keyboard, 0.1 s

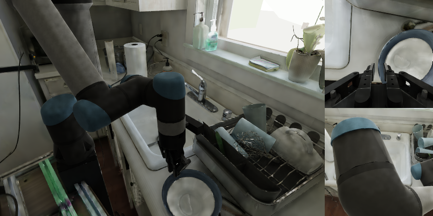R 33 463 366, 6 99 -8, 57 -10 -81, 20. Camera 555, 0 54 84, 100 1 0

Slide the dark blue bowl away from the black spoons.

> f1 x19
